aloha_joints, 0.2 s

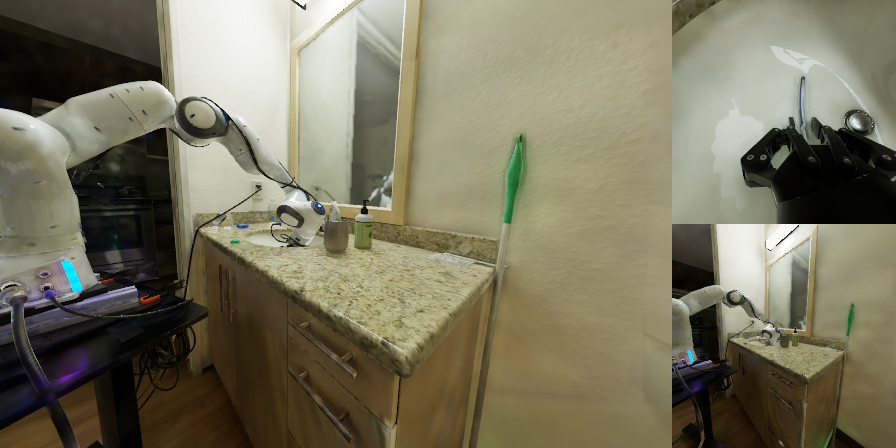R joints -29 57 -2 -87 52 125 56, 631 -210 -117, 26 59 -77, 83 -54 -13, 36. Camera -176 -797 202, 91 39 -14, 40 -92 3
[-0.501, 0.989, -0.027, -1.518, 0.916, 2.174, 0.982, 0.41]

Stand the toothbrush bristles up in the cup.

[-0.493, 1.010, -0.030, -1.498, 0.909, 2.183, 0.980, 0.42]
